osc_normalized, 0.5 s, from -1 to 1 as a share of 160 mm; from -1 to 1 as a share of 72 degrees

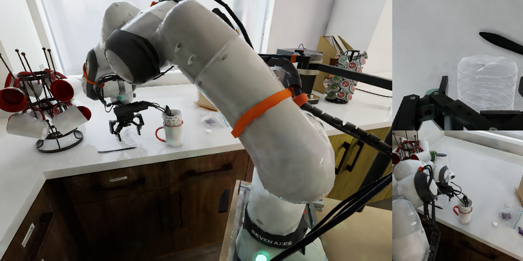R 608 -317 326, -8 5 -100, 57 82 -1, 88. Camera 65 347 802, 28 -83 -48, -95 -31 0

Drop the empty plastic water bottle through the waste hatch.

[0.001, 0.002, -0.001, 0.000, 0.000, 0.000, -1.00]
